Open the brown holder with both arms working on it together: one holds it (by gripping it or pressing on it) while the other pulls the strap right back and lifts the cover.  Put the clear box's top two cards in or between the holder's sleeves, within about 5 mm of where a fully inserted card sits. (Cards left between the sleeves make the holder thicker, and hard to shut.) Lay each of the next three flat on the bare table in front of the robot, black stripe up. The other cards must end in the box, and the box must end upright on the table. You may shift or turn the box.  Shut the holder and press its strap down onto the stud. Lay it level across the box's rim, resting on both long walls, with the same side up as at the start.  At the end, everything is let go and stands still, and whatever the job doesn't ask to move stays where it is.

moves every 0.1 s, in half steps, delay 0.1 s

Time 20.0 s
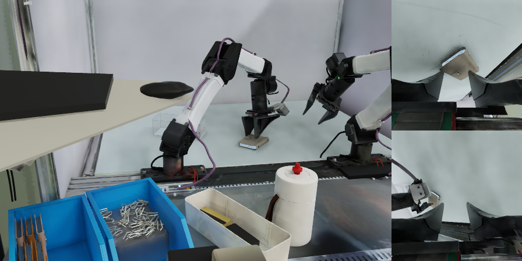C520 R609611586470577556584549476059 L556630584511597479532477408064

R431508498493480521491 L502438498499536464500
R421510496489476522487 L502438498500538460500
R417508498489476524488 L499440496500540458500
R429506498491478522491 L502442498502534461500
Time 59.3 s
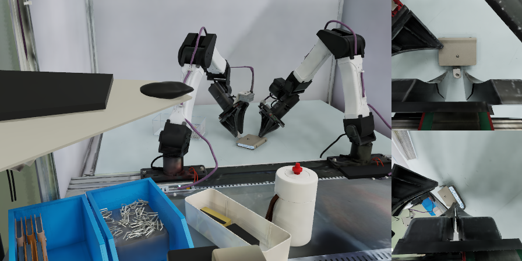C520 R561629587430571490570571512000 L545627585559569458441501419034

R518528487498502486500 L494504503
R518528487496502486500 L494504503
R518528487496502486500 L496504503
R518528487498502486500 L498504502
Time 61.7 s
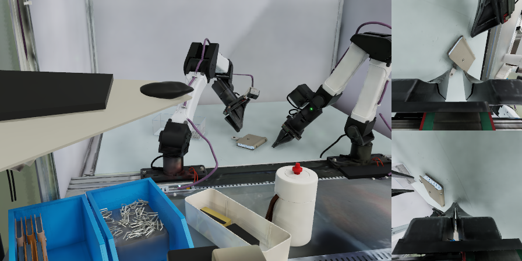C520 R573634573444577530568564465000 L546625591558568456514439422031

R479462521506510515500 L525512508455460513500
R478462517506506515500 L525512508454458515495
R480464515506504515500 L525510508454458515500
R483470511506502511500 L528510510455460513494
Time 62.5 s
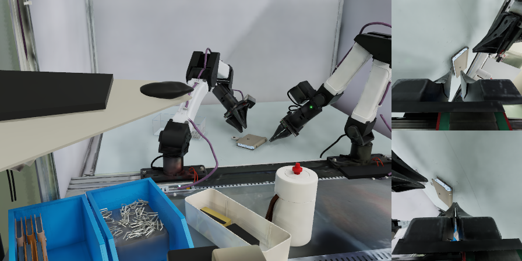C520 R571629576442573537562569462000 L550627594561565455549425456021

R496498501 L514504502487492494500
R496498503 L514506500491494493500
L512508502493496493500
L510510503495498493500
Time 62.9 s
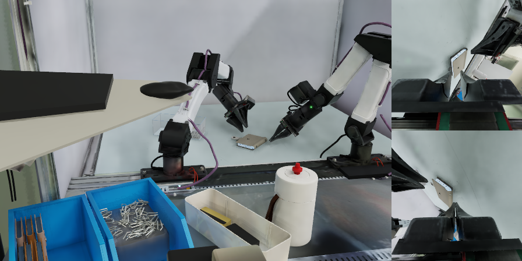C520 R571629576442572537562569462000 L551626594562564454551423462021

L508508503497498494500
L504504501
L502498502
hold
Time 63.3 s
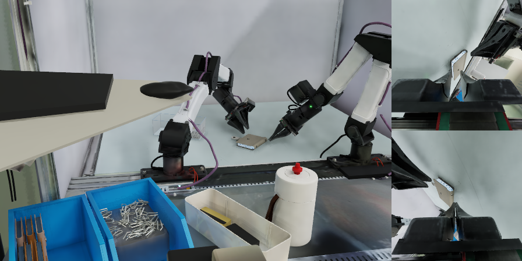C520 R570629577441572537561570463000 L552627594564561453550421465021

R502504498
hold
hold
hold
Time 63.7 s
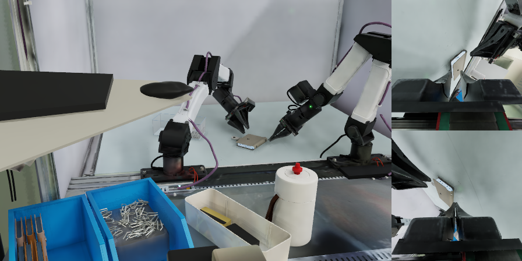C520 R570629577441572536562569463000 L552627594564561453550421465021

hold
hold
L498496500
L498494500
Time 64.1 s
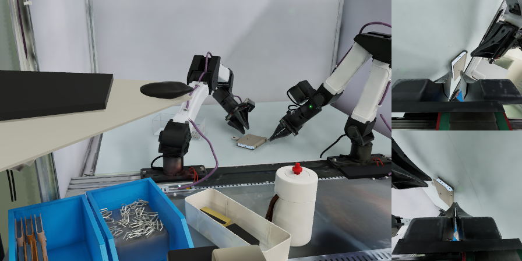C520 R570629577441572536562569463000 L552628594564561453550421465021

L498494500
L498494500
R492508499 L499502496502504500500
R486512498 L499506494
R480516499 L499510492502506500500
R480510503 L499514492502508500500
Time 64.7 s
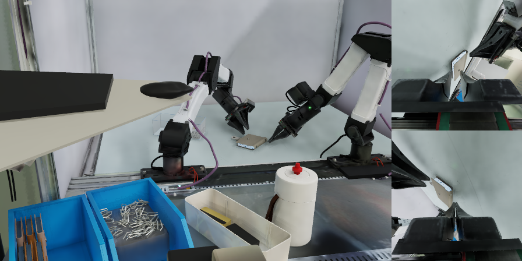C520 R569631575441573535563568463000 L552628594564561453550421466021

R479504509503506504500 L501512494504508499500
R484498513503506504500 L501514494504508499500
R482496517503508504500 L505518491504508499500
R483496521503508504500 L506522489504506501500
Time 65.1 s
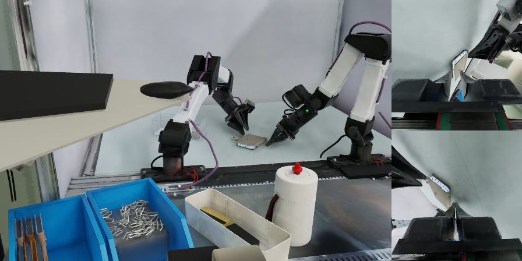C520 R567633574440573533564568464000 L552629593564561452550421465021

R485496522502508502500 L507522491504506501500
R490496518502508502500 L505514495504506499500
R494494515502508502500 L508504499506506499500
R496494513500506502500 L508502499504506499500
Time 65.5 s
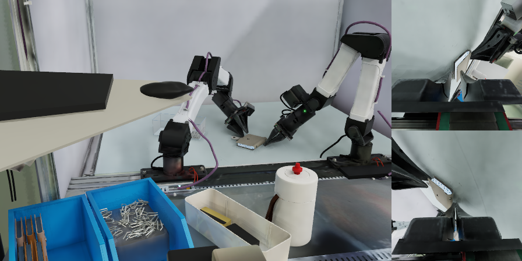C520 R565633575440573534564568464000 L551631592564560452550420465021

R497494510500506502500 L508502499504506499500
R497496510500506502500 L508502499504506499500
R499496508500506500500 L506502499504506499500
R499498508 L504504499
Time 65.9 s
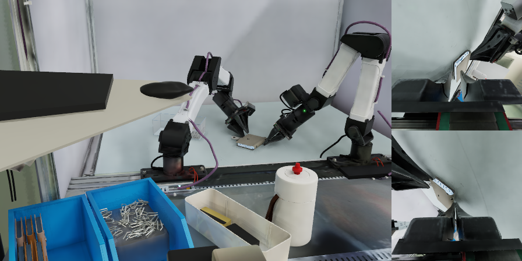C520 R565633576440572535563569464000 L552631592563561452549420464021

R501498506 L500506498
L495506497
L495508497
L495508497
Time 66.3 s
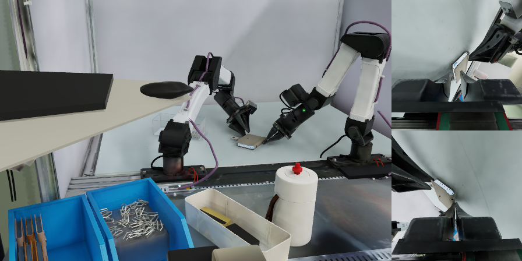C520 R565632577441572536562569463000 L553631593563561452547421462021

L495508497
L495508497
L498508498
L498506498
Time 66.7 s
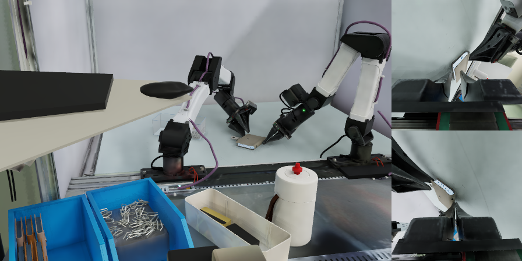C520 R565632577441572536562569463000 L553631592563561452548421462021

L498504498
hold
hold
hold
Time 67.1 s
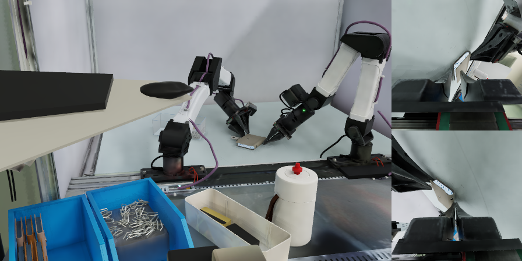C520 R565633577441573536562569463000 L552632592562561451548421463021

L504498497500498500500
L509498495
L513498492500496500500
L517498489
L521496489502494500500
L525490492508494499500
L522490497510496497500
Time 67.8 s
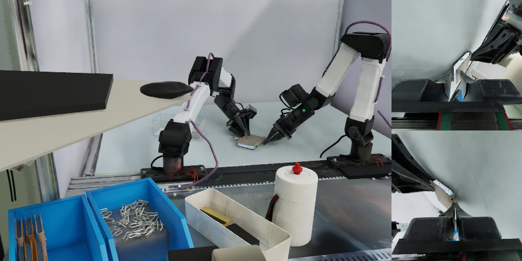C520 R565633577441573536562569463000 L553633590562560450550420467020

L521490503512498496500
L519490505510498497500
L519488503510500497500
L516488502510500497500
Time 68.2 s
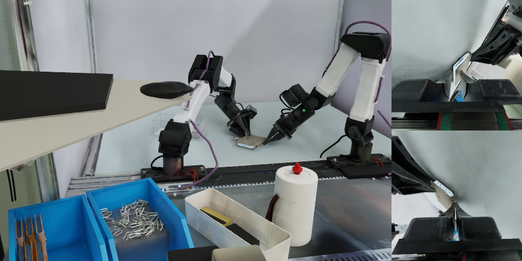C520 R565633577441573535563568462000 L553633589563561451551421467020

L516488502510500497500
L517488504509500495500
L517490504505500495500
R496498501 L512492502
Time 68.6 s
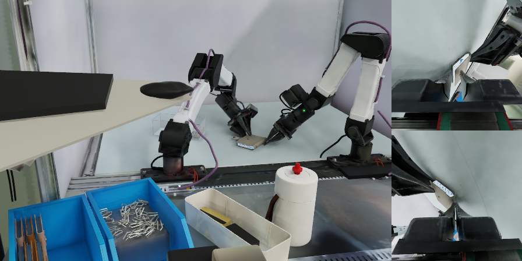C520 R565633577442573535563568462000 L554632589562562453551422464020

R496496503 L506494501
R496496503 L500494502
R496496503 L498492500
R496496503 L500494500
R496496503 L500494500
R496496503 L500494502
R498496502 L500494502
R498496502 L500494500
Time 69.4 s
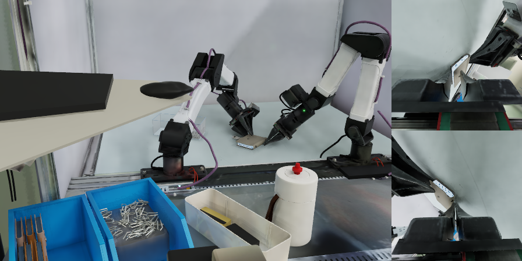C520 R565633576442573535563568462000 L556632590563563454550422463020

R498498502 L498496500
L498496498
L500496498
L499498496
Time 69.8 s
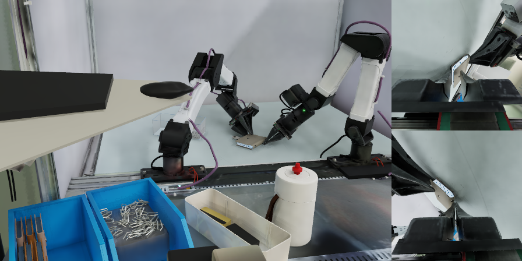C520 R565633577441573535562568462000 L556632590564562454550421463020

L499498496
L499498496
L499498496
L499498496
L499494496498516500500
L497490496498528502500
L495494493498528502500
R505506495 L484518476493522505500
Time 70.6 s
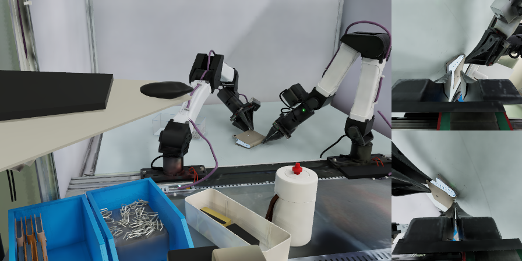C520 R564631578440571537561571464000 L557627593564562453546421458020

R509512491495500495500 L474534463489514510500
R509512491495500495500 L479536465488510512500
R509512493495500495500 L486538472494508511500
R509512493495500495500 L491530483499506508500
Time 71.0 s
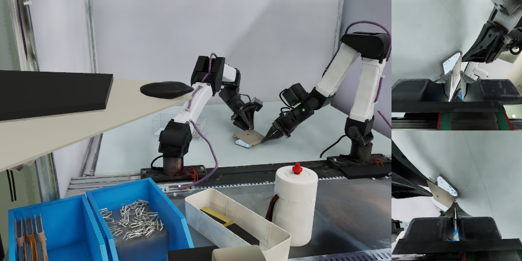C520 R564631578439570537561571464000 L556627589561560448544420459020

R509512493495500495500 L492528489501506506500
R509512493495500497500 L492522499505504505500
R507510493 L493518505507504503500
R503506495 L493518505508504503500
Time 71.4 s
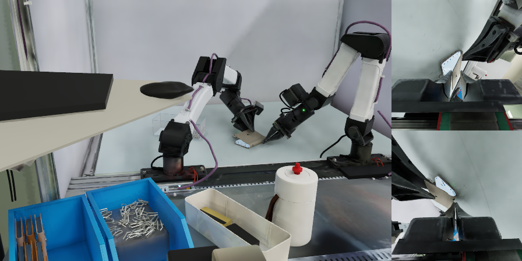C520 R564632577440572536561570463000 L556628587559559445545419462020

R504504497 L493518505508504503500
L493518505507504503500
L493512507507504503500
L493512507508504503500
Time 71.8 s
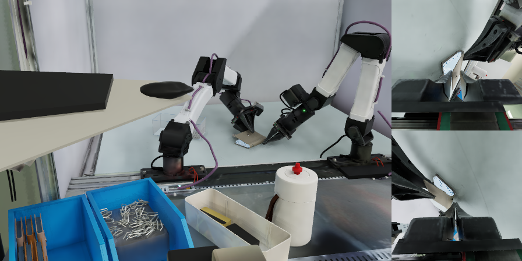C520 R565633577441572536562569463000 L556629587559559445545419462020

L493512507508504503500
L495510507507504503500
L495510505507504503500
L495508505505502503500
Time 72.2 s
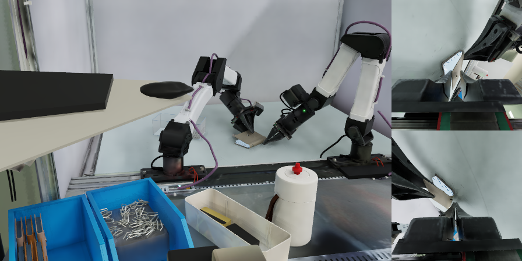C520 R565633577441572536562569463000 L556629587559559445544420460020

L495508505
L494508503
L496506503
L496506503
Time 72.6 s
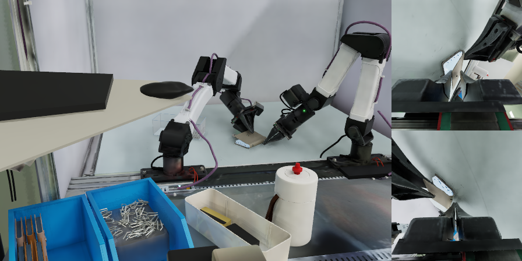C520 R565633577441572536562569463000 L556629587559560445544420460020

L496506503
L498506502
L498506502
L498506502
L498506502
L498506502
L500504500
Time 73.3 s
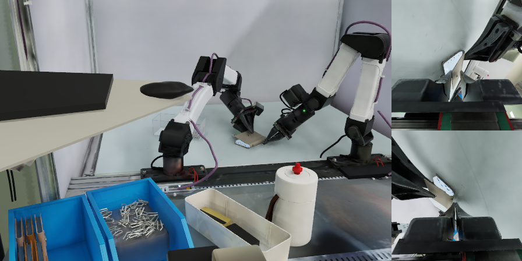C520 R565632577441572536562569463000 L556629587558561446545420459019

L500504500
L500504502
L498504502
L498504502
L500504502
R498500502 L502496502
R497498505 L502486502
R495498507 L502476502
R493498507 L504466501
R493496509 L507456495500498502505
R491494509 L512446488501498504505
R491492509 L519438479503496508506
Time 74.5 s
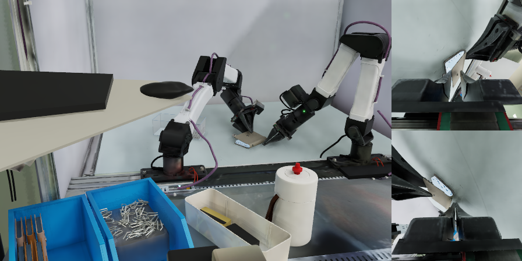C520 R565633577441573535562569463000 L555629588555565447546424455022

R491490509 L526430472506496511500
R493490509 L537424460508492513500
R493490507 L541422451506492515500
R495492505 L543428447504490516505
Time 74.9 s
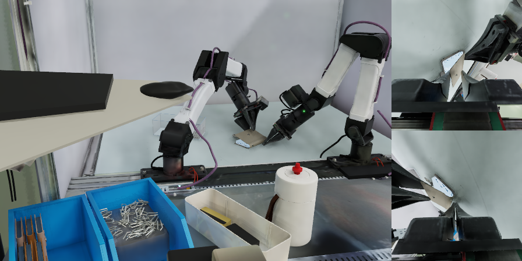C520 R565633577441572536562569463000 L557626588548575454551434445026

R500494502 L539440450502488514505
L531452451498488512500
L520460459491488509500
R502496500 L519462463491488505500
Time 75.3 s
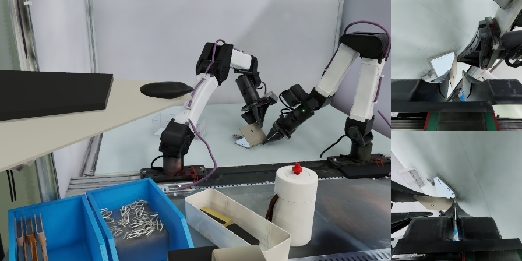C520 R564633577441572536562569463000 L562622584541583462556444439030

R504496497 L519462463488488504500
R504496497 L520460459490490501500
R504496497 L522456454490492501500
R504494497 L523456452490492499500
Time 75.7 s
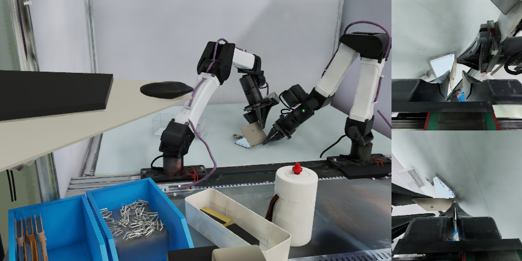C520 R565633577441573535562569463000 L563622583537586466560450438030

R504494497 L520456457490492499500
R504494497 L515458461488492498500
R504496497 L509460464485492496500
R506498497 L507462467483492494500
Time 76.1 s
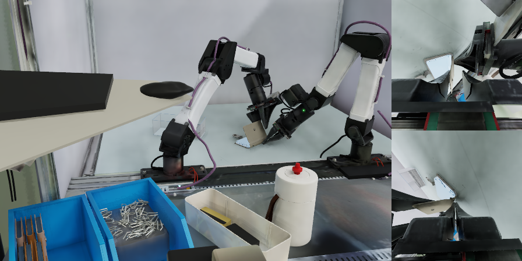C520 R565632577441572536562569463000 L565622581535588469561453437030

R504502497 L507460465483492494500
R506504497 L507460465483494494500
R506506497 L507462467483494492500
R506506497 L508470469485496492500
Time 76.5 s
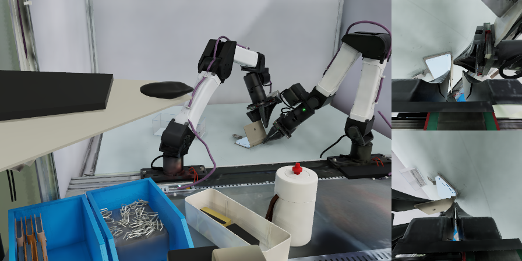C520 R565632577440572536562570463000 L565620581535588469563453438030

R504504497 L506480473485498494500
L505492479487500496500
L504498487492500497500
L503502495
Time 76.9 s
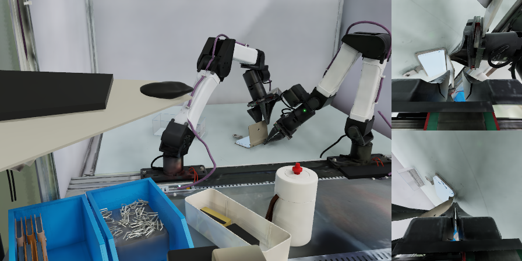C520 R565632576441572536562569463000 L566616578538586465563448442030

L502506502
L501506504
L501508504
L501508504
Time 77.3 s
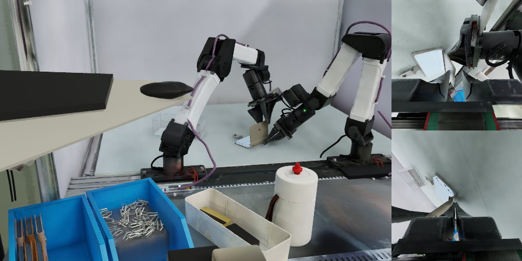C520 R565632577441572536562569463000 L566616577539585464562447443030

L501506504
L501506504
L501508504
L501506504
L501506504
R509498507500502498500 L485486522500500498500
R520498511500504498500 L471468539499500496500
R520498509 L471466539
R523502507498504498500 L463490550498498484500
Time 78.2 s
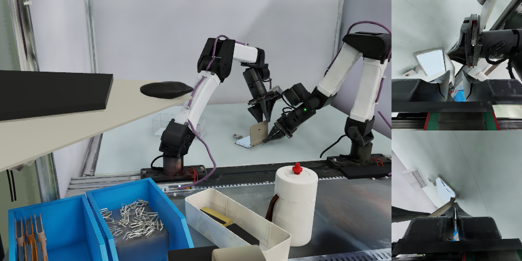C520 R566631579441571538561570463000 L566614580540585465561447442030

R527506502495504497500 L459520553492496475500
R524508500493502497500 L468530545490498473500
R516508500495500497500 L471546551491496467493
R506510497495498497500 L479552552492498463493
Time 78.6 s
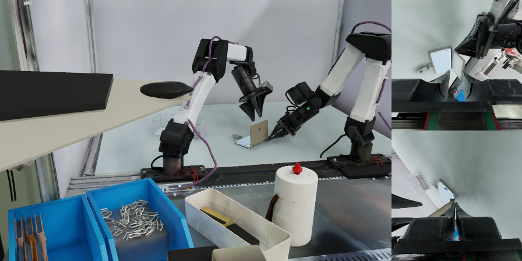C520 R570630581442570541559571462000 L560613588549580465559440446029

R501512494493498497500 L487546546497498464494
R499512496493498497500 L495548535499500468500
R500512498493498497500 L501546520500500474500
R500514498493498497500 L507544509501502478500
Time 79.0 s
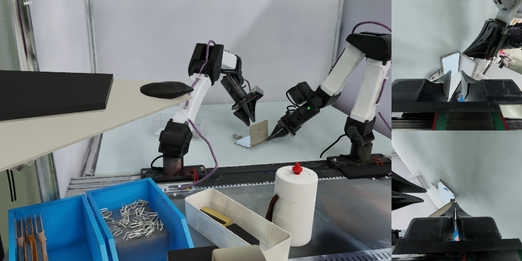C520 R570630581442570540559571462000 L557620594559572464553431450024

R498514500493498497500 L509542507501500480500
R498512500495498497500 L507538507501500482500
R496510501 L505534507502500484500
R494506503 L503526510502500486500
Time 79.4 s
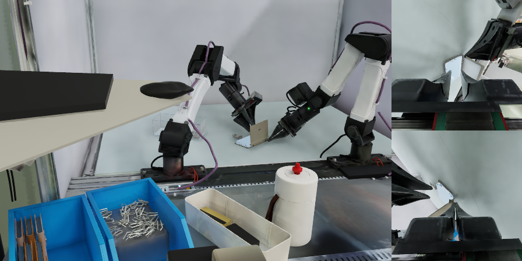C520 R570631581442571540560570461000 L558625593564568463548428450024

R494506503 L501524510503500490500
R494504503 L501524506501500492500
R493498505 L500524502501500494500
R493494505 L500526500499500494500
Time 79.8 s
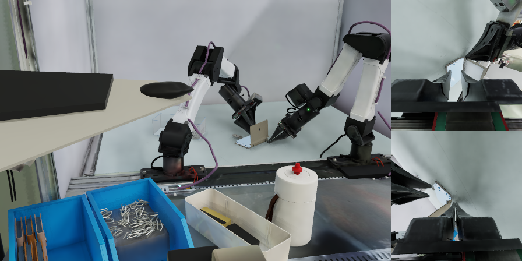C520 R570633581443573538561569460000 L559627594566567464546427449024

R494496503 L500522500499500494500
L500516502499500494500
L500512500499500494500
L500512498
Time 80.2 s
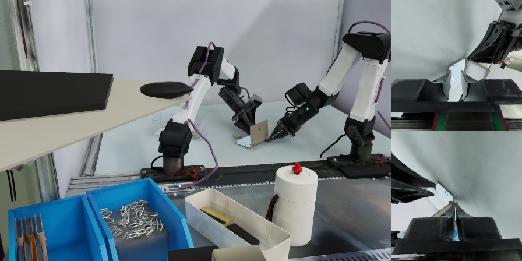C520 R570632582442572539560569461000 L559629594566566465546427449024

L498512498
L498510498
L498508500
L498508500
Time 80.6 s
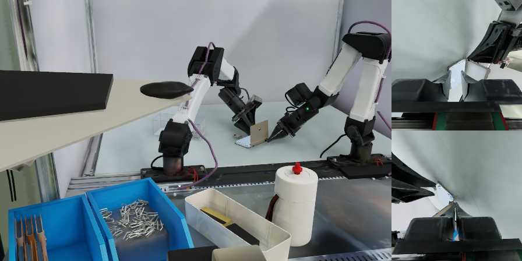C520 R570632581442572539560569461000 L559629594567565464545426450023

L500508500
L498504500
hold
hold
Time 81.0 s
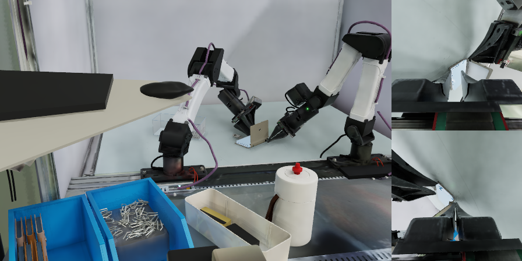C520 R570632581442572538560569461000 L559631594567565464544426450023

hold
L500496498
L501494496
L503494493
L505494491
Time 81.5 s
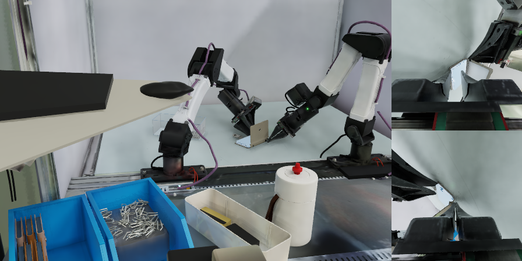C520 R570632581442572538560569461000 L559631594568564464544426450023

L505492491
L501492494
L501492494
L501490496
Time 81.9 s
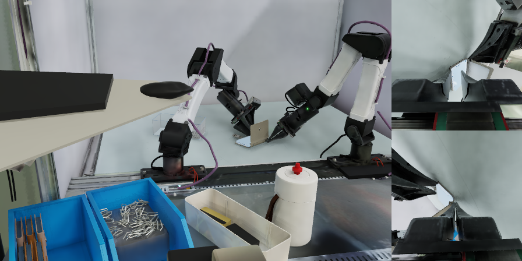C520 R570632581442572538561569461000 L559631594569563464543424451023

L501490496
L501490496
L501490496
L501492496
L502492498
